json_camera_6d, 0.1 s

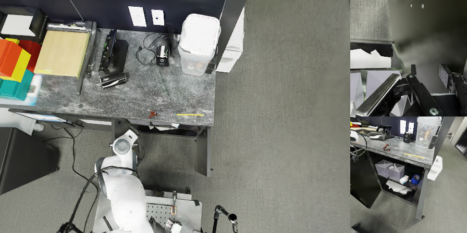R -330 173 1102, -29 12 95, -95 1 -30, 39. Camera 1039, 0 -25 -97
{"arm": {"position": [-0.330, 0.173, 1.102], "rotation": [0.049, 0.993, -0.112, -0.955, 0.014, -0.297], "gripper": 0.039}}

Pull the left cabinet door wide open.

{"arm": {"position": [-0.357, 0.178, 1.094], "rotation": [0.040, 0.995, -0.090, -0.956, 0.012, -0.292], "gripper": 0.040}}
